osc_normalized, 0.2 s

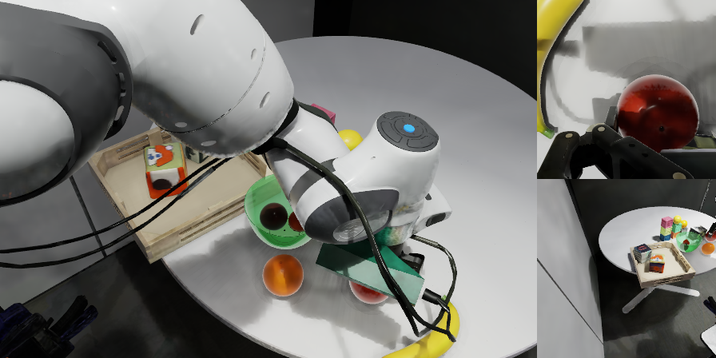R 602 -266 55, 8 2 -100, -19 98 1, 88. Camera 162 -402 746, 54 42 -73, 62 -79 0

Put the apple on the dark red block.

[0.003, -0.001, -0.055, 0.000, 0.000, 0.000, -1.00]
